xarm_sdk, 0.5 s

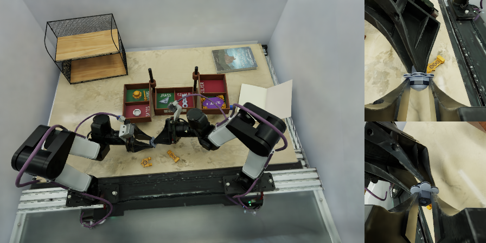R 188 45 95, 18 95 -24, 56 -30 -77, 21. L 180 74 87, -5 -99 -11, -100 5 2, 28. Camera -166 -35 902, 47 -3 -88, -8 -100 -1
right.set_servo_cartesian([187.7, 44.5, 94.8, -107.5, -36.2, 0.1])
right.set_gripper_position(202)
left.set_servo_cartesian([180.3, 74.0, 86.7, 167.8, -83.3, -80.7])
left.set_gripper_position(266)

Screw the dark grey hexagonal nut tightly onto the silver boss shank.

right.set_servo_cartesian([181.6, 41.1, 92.4, -108.1, -37.7, 1.4])
right.set_gripper_position(0)
left.set_servo_cartesian([180.9, 73.8, 86.8, 168.4, -83.3, -81.1])
left.set_gripper_position(3)
